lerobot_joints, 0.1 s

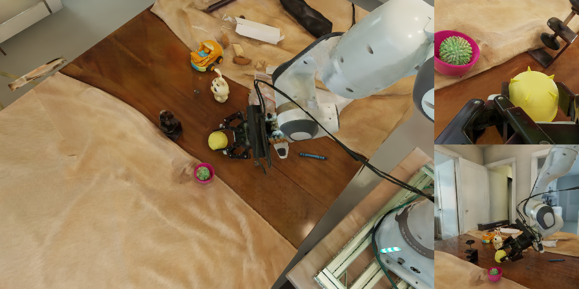R joints 21 22 -9 -141 139 131 -9, 534 202 52, 62 63 -48, 79 -49 37, 56. Camera 186 478 896, 36 -28 -89, -65 -76 -2
{"j1.pos": 21.0, "j2.pos": 22.4, "j3.pos": -9.4, "j4.pos": -140.6, "j5.pos": 139.1, "j6.pos": 131.1, "j7.pos": -9.2, "grip.pos": 64}

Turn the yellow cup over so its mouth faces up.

{"j1.pos": 26.0, "j2.pos": 17.4, "j3.pos": -13.1, "j4.pos": -142.5, "j5.pos": 137.3, "j6.pos": 135.0, "j7.pos": -39.7, "grip.pos": 18}
